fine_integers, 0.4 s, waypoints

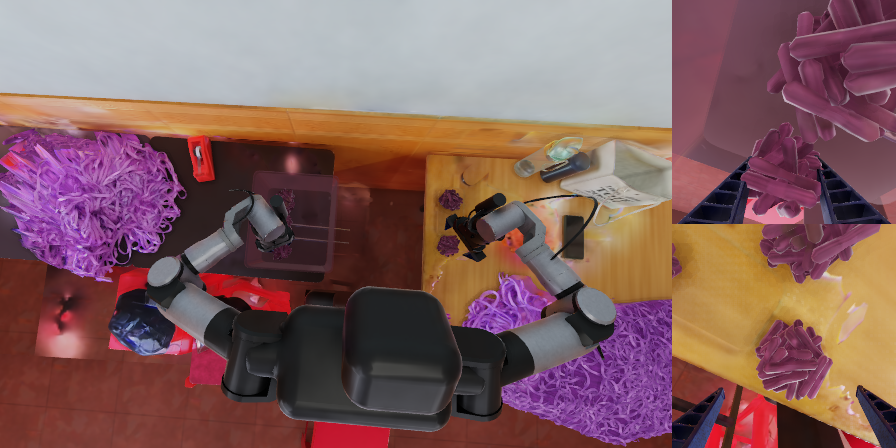R 276 -337 63, -10 2 -99, -79 -60 7, 103. L 207 269 48, -23 -1 -97, 46 -88 -10, 49. Camera 195 70 1154, 10 1 -100, 8 -100 0
27625,-33737,6274,27805,-13842,-1536,10306,20679,26894,4804,-29867,-7429,3453,4925

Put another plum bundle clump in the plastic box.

27624,-33733,6274,27793,-13855,-1539,10335,20623,26878,4530,-29884,-7323,3477,8010
